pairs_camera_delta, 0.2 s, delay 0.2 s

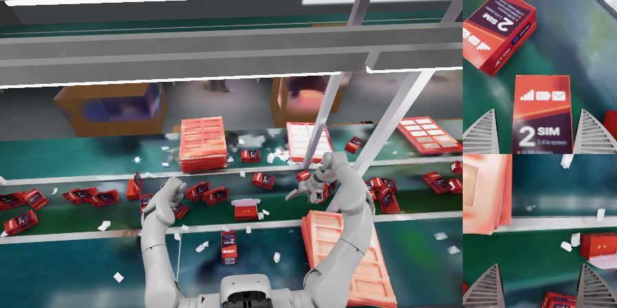R 374 261 1286, -24 60 77, -97 -12 -21, 118. L -375 336 1453, -26 52 81, 55 -61 57, 119. Camera 1324, -2 -68 -73

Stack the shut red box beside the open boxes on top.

R: position x=+0 y=+0 z=+0 rotation rx=+0.0 ry=-0.1 rz=+0.0 grip=+1 | L: position x=+6 y=+2 z=+6 rotation rx=-0.2 ry=+0.9 rz=-0.2 grip=-46
